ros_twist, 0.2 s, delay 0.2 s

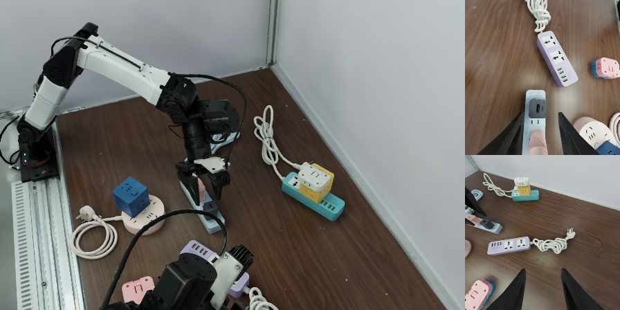R 305 -258 188, 68 31 -66, 42 -91 0, 51. L 356 35 88, -5 -61 -79, -98 -13 17, 51. Camera 185 -572 896, 24 64 -73, 94 -35 0

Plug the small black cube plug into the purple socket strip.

right_twist: {linear: {x: 0.000, y: 0.000, z: 0.000}, angular: {x: 0.00, y: 0.00, z: 0.00}}
right_gripper: {position: 0.052}
left_twist: {linear: {x: -0.004, y: -0.014, z: -0.027}, angular: {x: 0.00, y: 0.00, z: 0.00}}
left_gripper: {position: 0.052}
